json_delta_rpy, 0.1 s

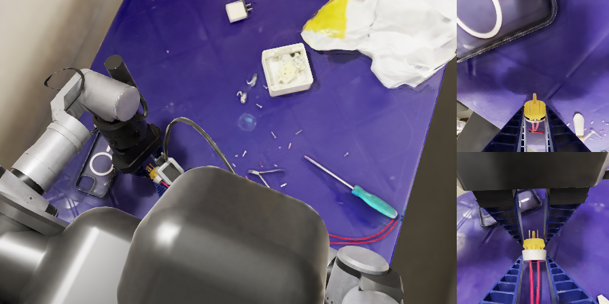R 233 195 45, 19 75 -63, 94 -33 -10, 34. L 243 224 49, -18 -27 -94, 94 -32 -9, 32. Camera 52 -35 1284, 23 9 -97, 37 -93 0

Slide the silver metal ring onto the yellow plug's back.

{"right": {"position": {"x": 0.7, "y": 3.5, "z": 2.5}, "rotation": {"roll": 0.5, "pitch": -0.3, "yaw": 0.1}, "grip": 0.00}, "left": {"position": {"x": -1.0, "y": -3.0, "z": -0.2}, "rotation": {"roll": -0.4, "pitch": 0.3, "yaw": -0.1}, "grip": 0.00}}
